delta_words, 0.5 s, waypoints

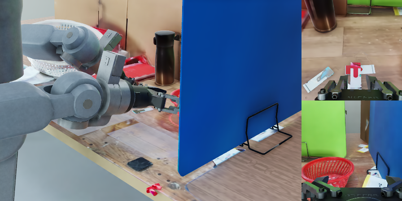R 71 346 869, 73 27 63, 65 1 -76, 103. L -36 455 1159, 51 70 50, 67 5 -74, 34. Camera 483, 0 38 93, 100 1 0

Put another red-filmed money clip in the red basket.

L right 5 down 18 away 8 tipleft 1 close 18
